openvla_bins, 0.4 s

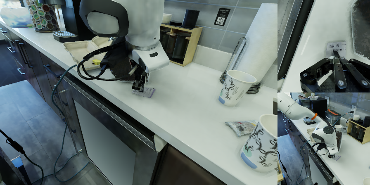R 9 -13 519, 0 60 80, 30 -76 57, 0. Camera 303, 8 -82 -57

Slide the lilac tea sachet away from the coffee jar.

128 128 128 128 128 128 0
